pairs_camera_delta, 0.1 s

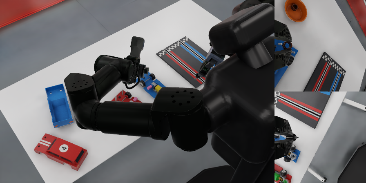R 260 -75 1371, -30 49 82, -39 72 -57, 7. L 17 -100 1463, 19 -8 98, 96 21 -17, 18. Camera 1170, -1 -62 -78

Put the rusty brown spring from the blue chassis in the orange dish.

R: position x=+0 y=+0 z=+0 rotation rx=+0.0 ry=+0.1 rz=+0.0 grip=-7 | L: position x=-30 y=-21 z=+14 rotation rx=-0.5 ry=-1.5 rz=-1.3 grip=-13
